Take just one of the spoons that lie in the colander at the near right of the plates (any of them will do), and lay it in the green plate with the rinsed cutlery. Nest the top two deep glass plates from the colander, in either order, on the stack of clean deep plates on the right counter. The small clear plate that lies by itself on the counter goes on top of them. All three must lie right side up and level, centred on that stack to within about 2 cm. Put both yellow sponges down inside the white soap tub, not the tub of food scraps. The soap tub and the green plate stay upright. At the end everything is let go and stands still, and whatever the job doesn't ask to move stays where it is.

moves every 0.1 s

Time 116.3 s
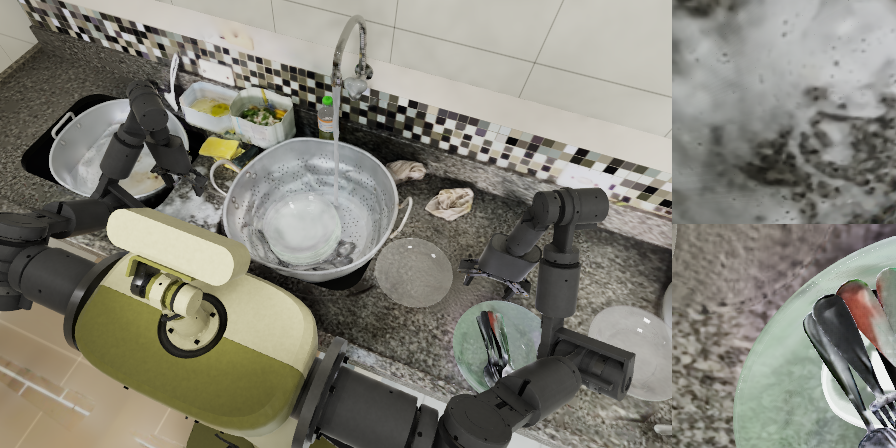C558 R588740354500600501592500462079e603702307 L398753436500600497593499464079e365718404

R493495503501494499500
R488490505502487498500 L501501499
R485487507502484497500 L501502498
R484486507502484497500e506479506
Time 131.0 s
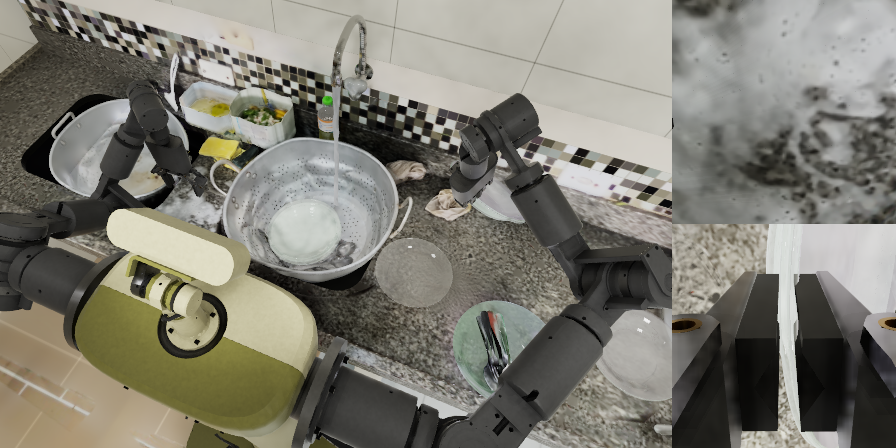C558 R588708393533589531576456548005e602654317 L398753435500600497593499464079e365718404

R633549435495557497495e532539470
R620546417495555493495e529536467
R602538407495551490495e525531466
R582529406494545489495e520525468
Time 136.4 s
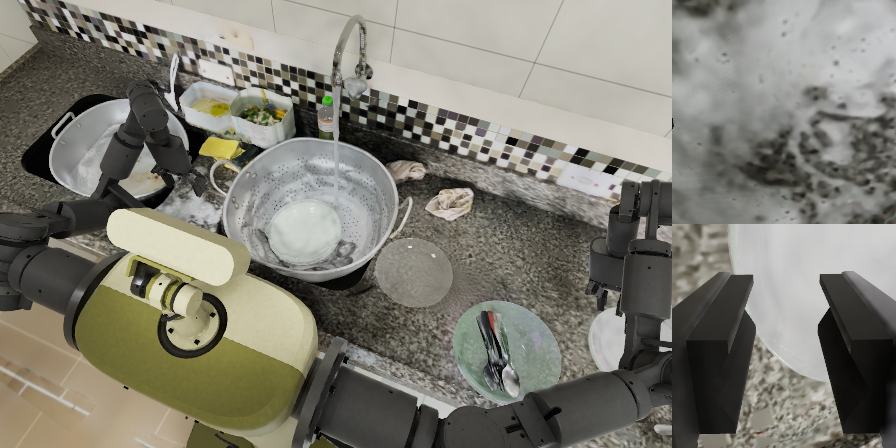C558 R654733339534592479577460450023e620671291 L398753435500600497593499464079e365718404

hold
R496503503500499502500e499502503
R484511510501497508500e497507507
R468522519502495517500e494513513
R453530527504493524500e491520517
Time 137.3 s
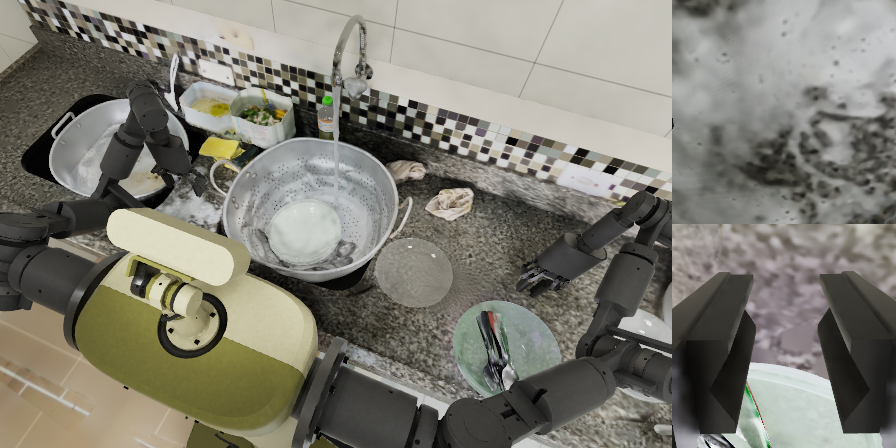C558 R617751358476597495592521467023e613686302 L398753435500600497593499464079e365718404

R427515529514494535500e483533512
R437508526514497532500e484530509
R450503521513499526500e486526505
R465501515511500519500e489520502
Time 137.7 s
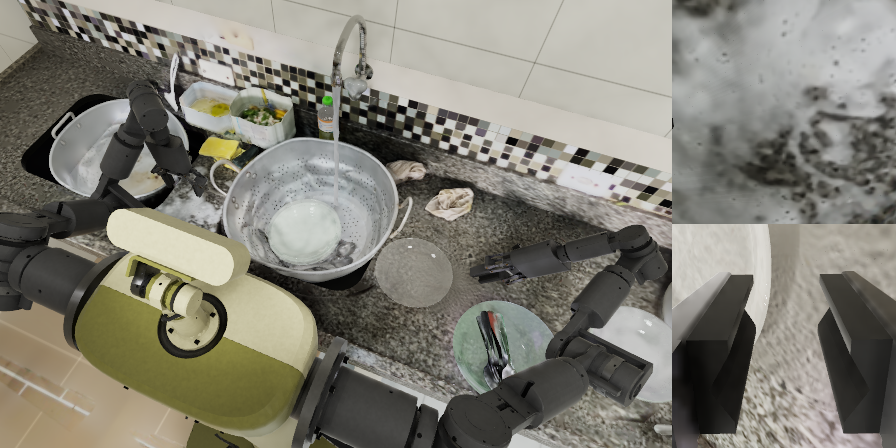C558 R590755370435575511573566483023e606699306 L398753435500600497593499464079e365718404

R480500509507500511500e493511501
R493500503502500504500e497504501
hold
hold
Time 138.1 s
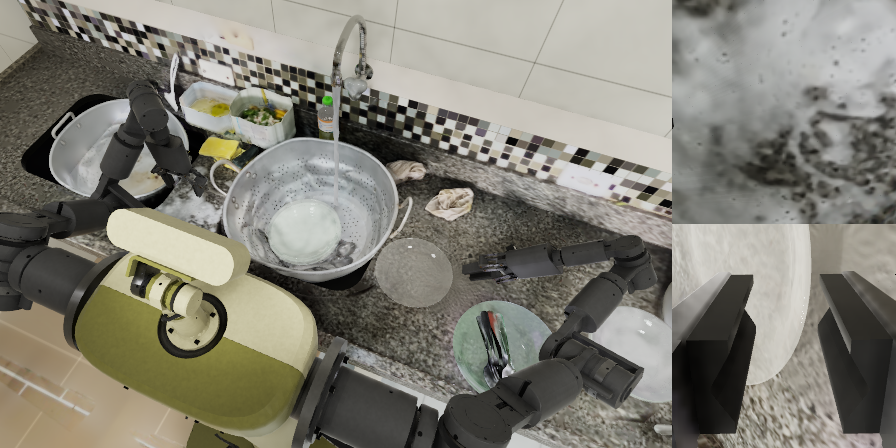C558 R585755372428567515566574487023e604702306 L398753435500600497593499464079e365718404

hold
hold
R496504501
R492509501
R491511501
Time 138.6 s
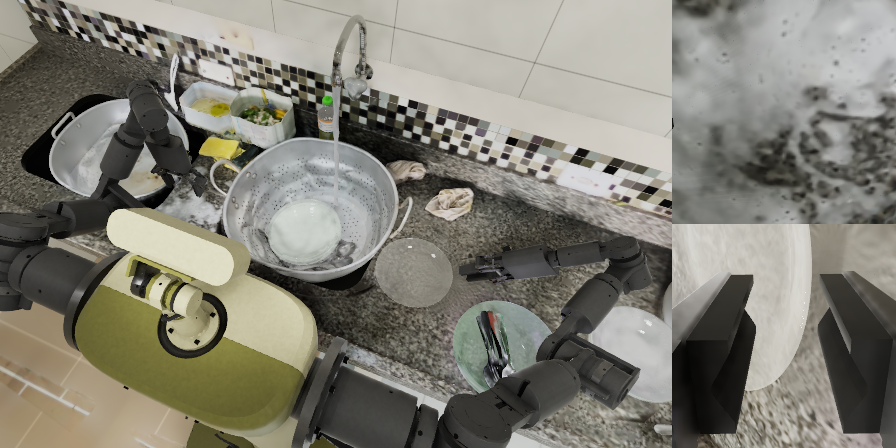C558 R583757372428567515566574487023e603704306 L398753435500600497593499464079e365718404

R491511502500501501500
R493507502
R493507501
R492509502
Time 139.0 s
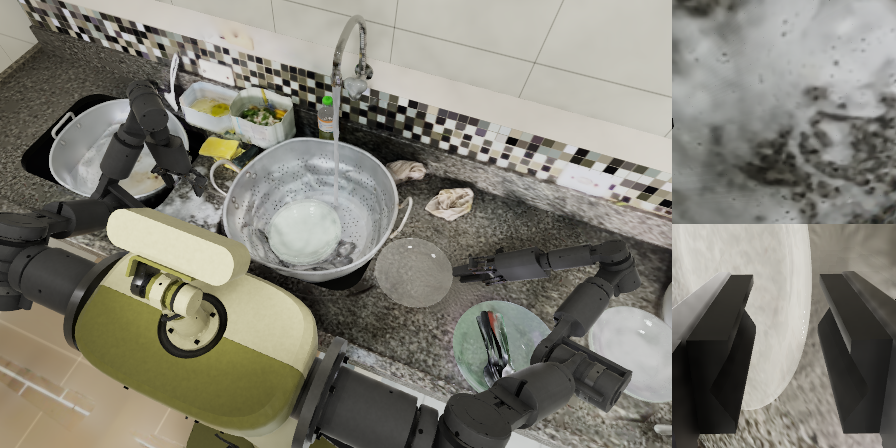C558 R581760373427567516565575487023e602707305 L398753435500600497593499464079e365718404

R491510502
R494506501
R494506501
R493507501
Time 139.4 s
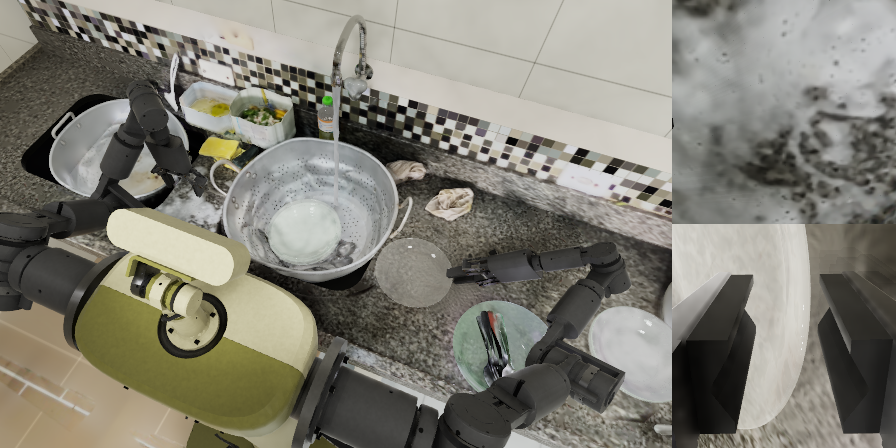C558 R577764374427567516565575487023e600710304 L398753435500600497593499464079e365718404

R492507501
R492507502
R496504501500500500477
R499501500499500500477
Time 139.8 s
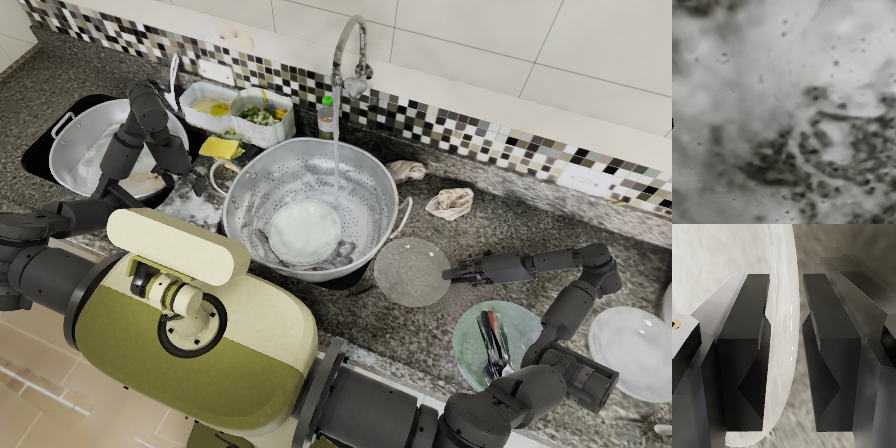C558 R575766374427567516565575487009e599712304 L398753435500600497593499464079e365718404

R500500500499500500489
R500500500500500500495
R500500500500500500495
R500500500500500500495
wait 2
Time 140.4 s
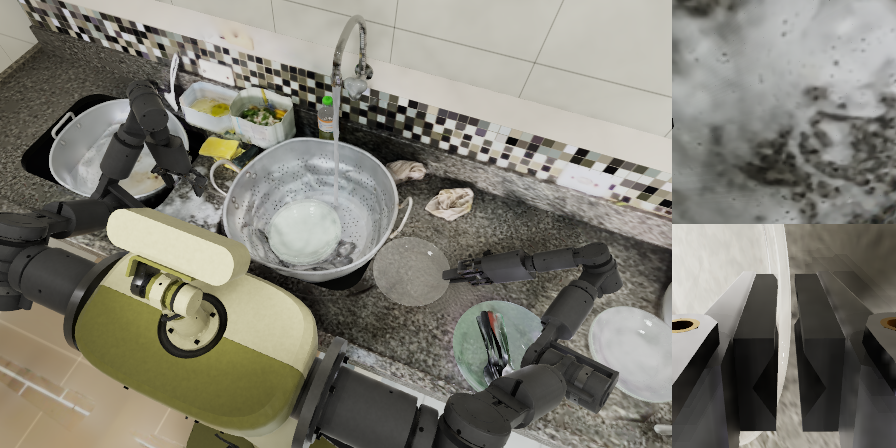C558 R575766374427566516565575487006e599712304 L398753435500600497593499464079e365718404

R504489499
R507478499
R513472497500501498495
R518469495500503497496
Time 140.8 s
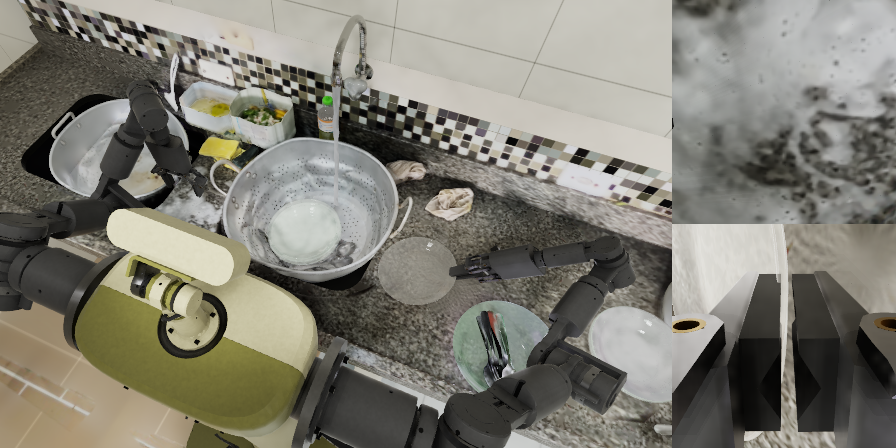C558 R578757373428568516566573485003e601709304 L398753435500600497593499464079e365718404

R523468493500504496496
R526467493499505495497
R528465492499507496498
R529464492499509496498
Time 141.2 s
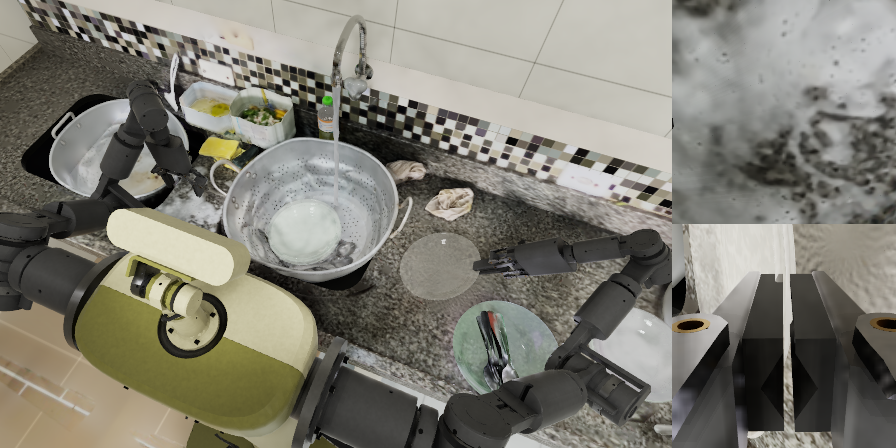C558 R588744370434572520569569478002e607704301 L398753435500600497593499464079e365718404

R531463492499512496498
R532462491499514497498
R532462491499514497498
R532462491500514497498
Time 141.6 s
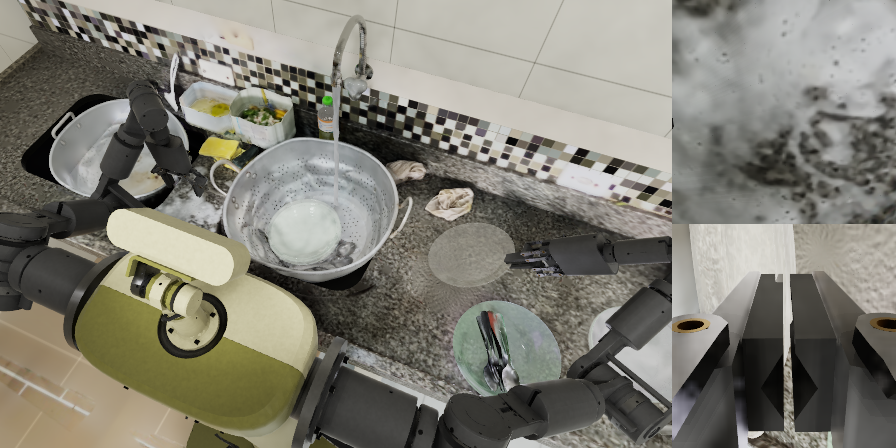C558 R603726366444576533565565460002e613697295 L398753435500600497593499464079e365718404

R528467492500512497498
R523473494499510498498
R512486497500505499498
R502497499
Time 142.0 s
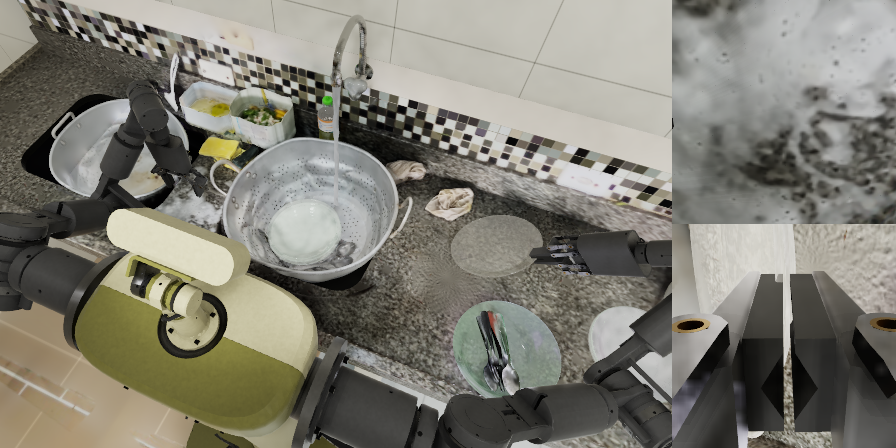C558 R611717364450578539561563452002e617692292 L398753435500600497593499464079e365718404

hold
hold
hold
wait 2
R501499500e501498500
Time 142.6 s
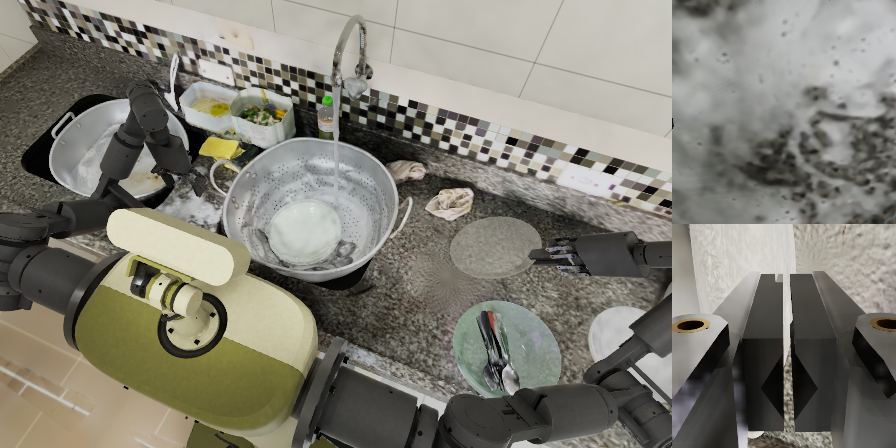C558 R611717364450578538561563452002e617693292 L398753435500600497593499464079e365718404

R505498501500501498498e503496497
R511496502501502495498e505492493
R516493502501503493498e507488489
R520491502501504492498e509483486
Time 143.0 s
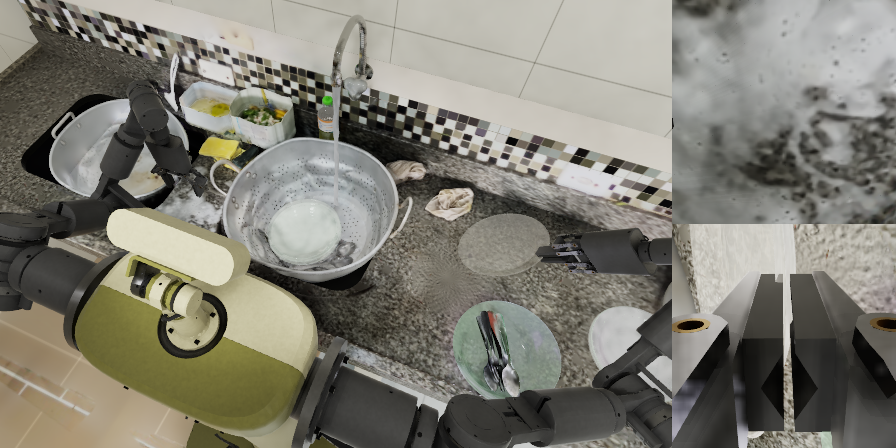C558 R616715365457581541564559451002e619689288 L398753435500600497593499464079e365718404

R524490501501504491498e510481482
R527489499501505490498e510478478
R530487497502506490498e510477473
R533487493502507490498e509476469
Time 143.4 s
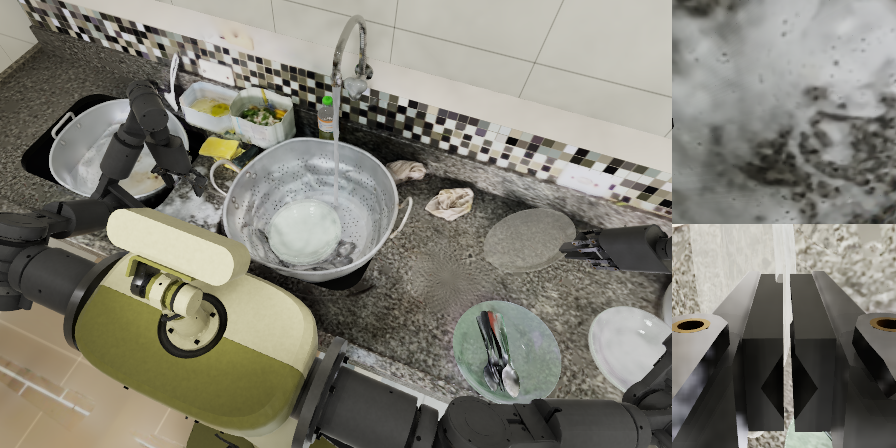C558 R628711364473585545568550447002e623679278 L398753435500600497593499464079e365718404

R534489489502509491498e508475464
R535490485502510492498e506475460
R536491481502510493498e503475457
R536493476503511494498e499477454
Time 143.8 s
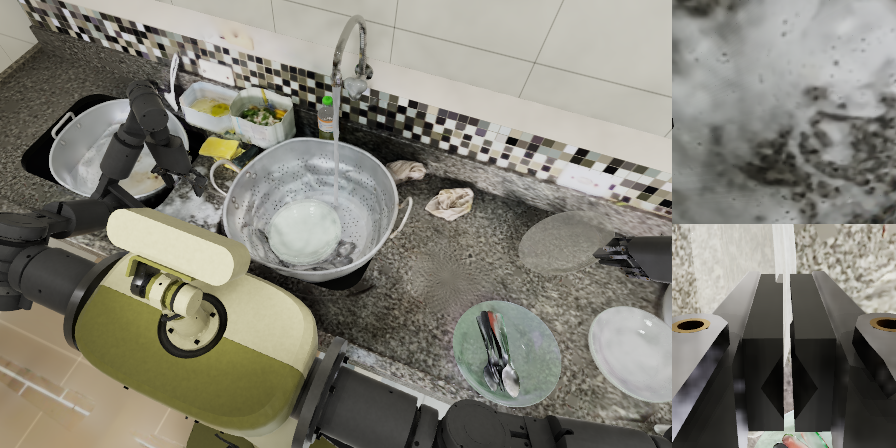C558 R643707358490586551565544438002e625669261 L398753435500600497593499464079e365718404

R534497471503513496498e496480450
R532500467504514498498e492482449
R530503464505515500498e488486448
R528506460505516503498e484489449
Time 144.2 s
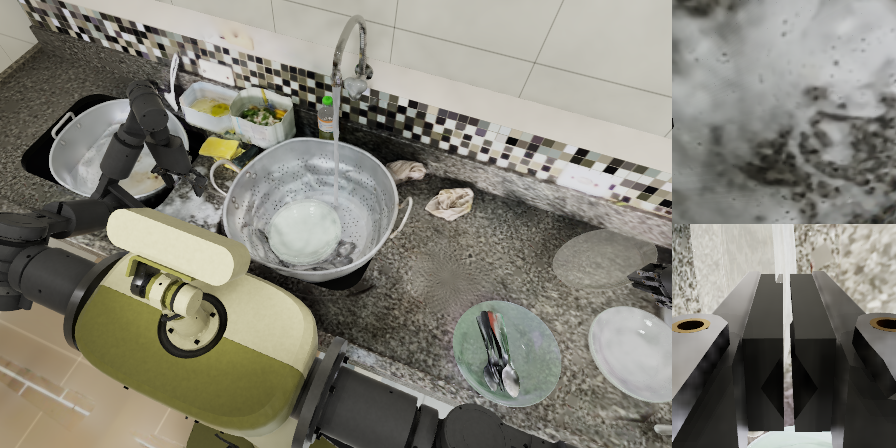C558 R655707346503583556554546429002e622662241 L398753435500600497593499464079e365718404

R524509458506516504498e481493451
R520513457507517505498e477497451
R517515457507518507498e475501454
R514518458508518508498e473504458
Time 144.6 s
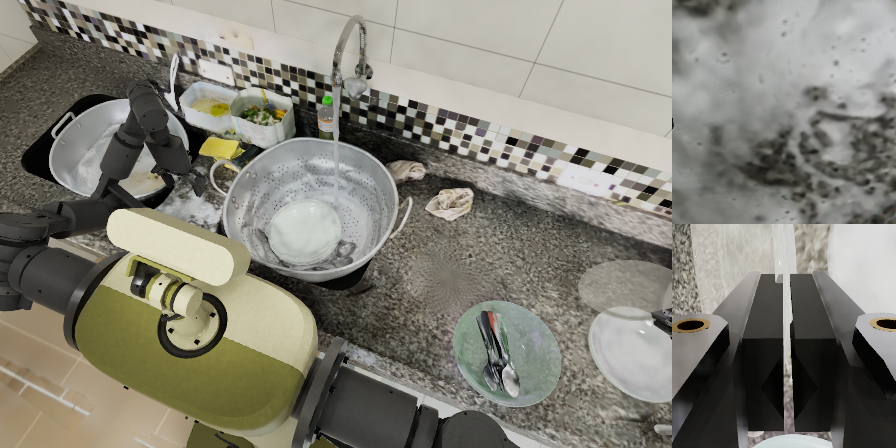C558 R664714325512577562527558423002e611661219 L398753435500600497593499464079e365718404

R510519461509517508498e472507461
R506521463508517509498e472509465
R503520467508516509498e473510470
R501520470508515508498e474511474
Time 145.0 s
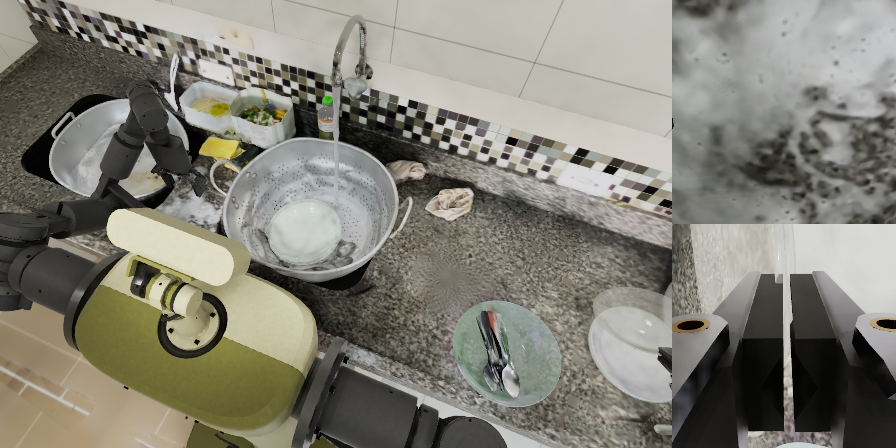C558 R666722312517572567504568426002e600664205 L398753435500600497593499464079e365718404

R499520474507514508498e476511478
R498518479506511507498e480510483
R499514484505509505498e484508487
R499510489504507504498e488506491
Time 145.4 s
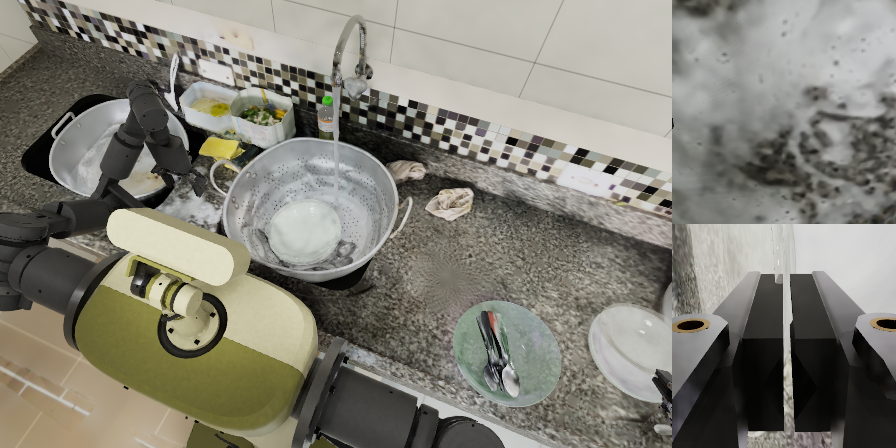C558 R665729303522568570484573434002e592668198 L398753435500600497593499464079e365718404

R499506494503504502498e493504495
R500502497e497502498
hold
hold
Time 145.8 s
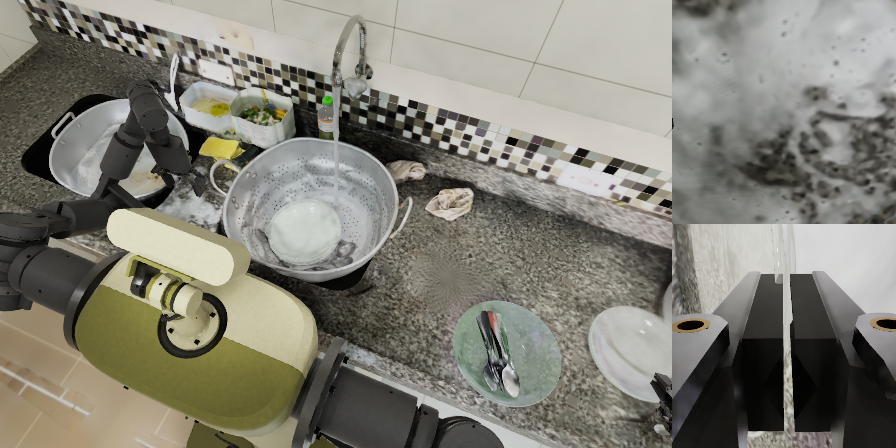C558 R665731301523566571480575437002e589669196 L398753435500600497593499464079e365718404

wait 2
R502506500501500500498
R503511500503500499498
R504513500504500499498
R504512500505500499498
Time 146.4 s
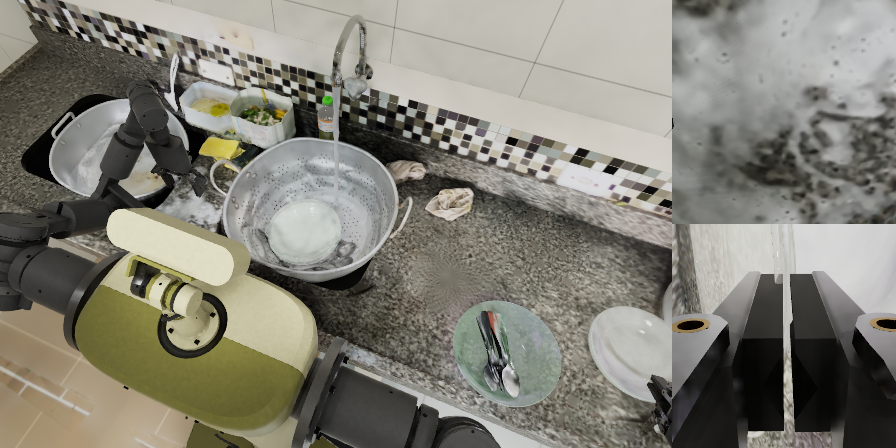C558 R666736301524563574482578440002e589674196 L398753435500600497593499464079e365718404

R503507500503501500498
R503507500503501500498
R503511500504500498498
R504512500505500499498
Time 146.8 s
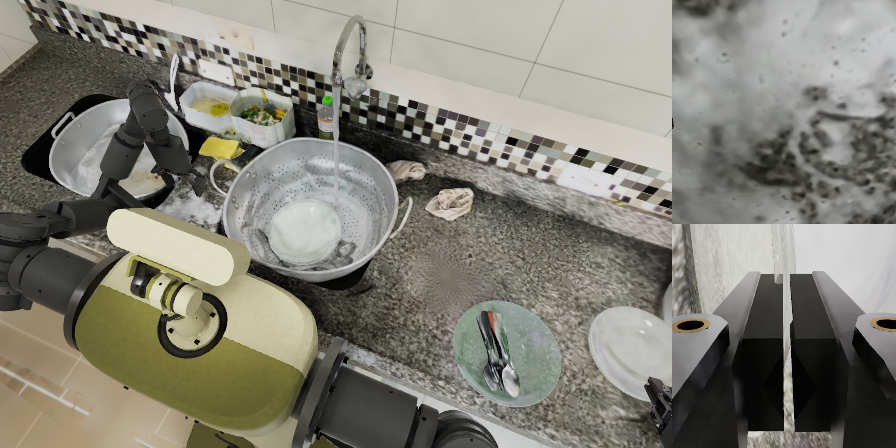C558 R667740301525558577484581444002e587680196 L398753435500600497593499464079e365718404

R505512500505500499498
R504512500504501499498
R503512501504501499498
R504512501505500499498
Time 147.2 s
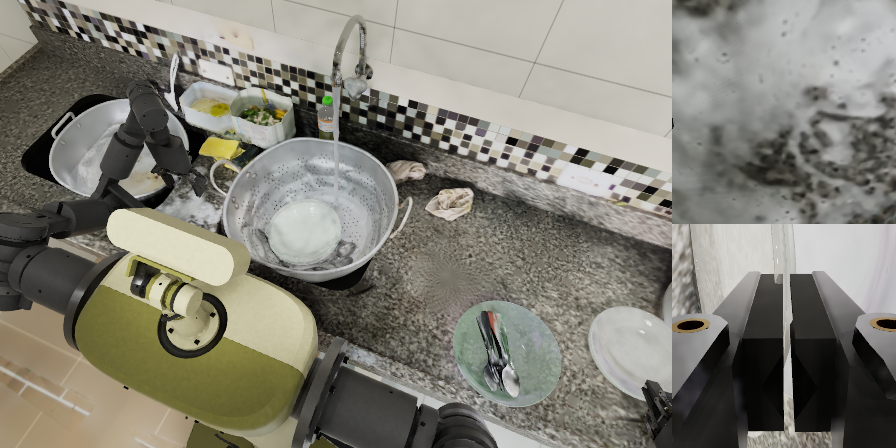C558 R668745301526553581485585449002e586688197 L398753435500600497593499464079e365718404

R504512501505500499498
R505511501505500499498
R503509500503500500498
R503507501503500500498
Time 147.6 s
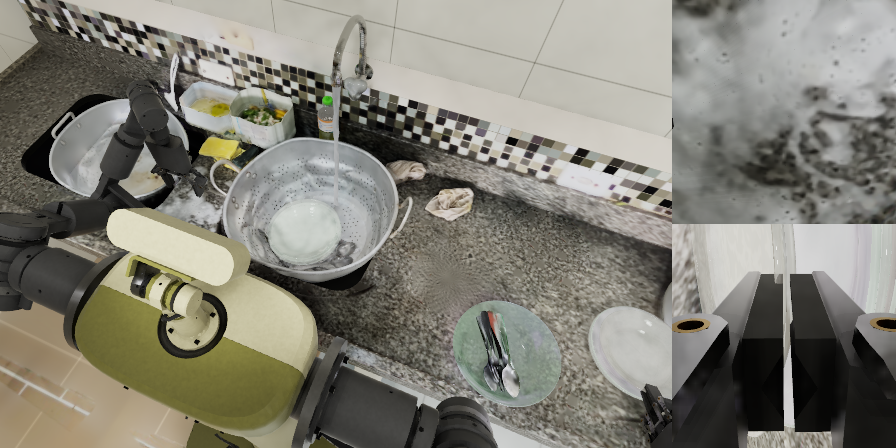C558 R671750300527548583486588454002e585696200 L398753435500600497593499464079e365718404

R504508501503500499498
R504508501503500499498
R503508501504500499498
R502503502501500501514
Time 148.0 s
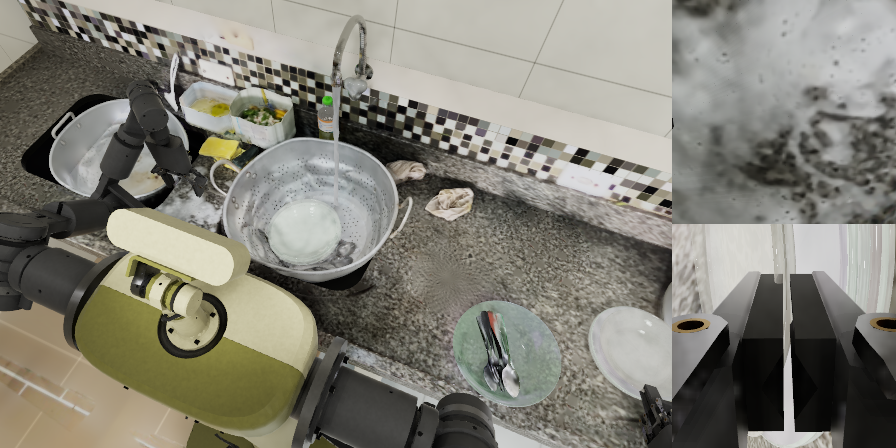C558 R672754301528544585487590458003e585701202 L398753435500600497593499464079e365718404

R501498503497500502507
R501496503492500502516
R500497503489500503511
R500499503486499503511
